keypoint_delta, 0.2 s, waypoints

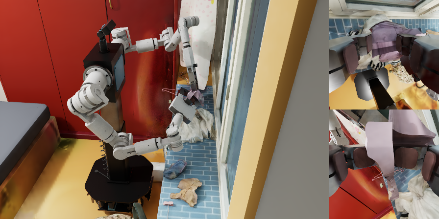R 175 1003 1660, 30 3 95, 75 61 -26, 3. L 207 990 1690, 21 88 -43, -27 -37 -89, 67. Camera 1276, 0 56 83, 100 0 0

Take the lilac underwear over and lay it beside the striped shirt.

R500500500503503499496498501 L497484516497496494501502507
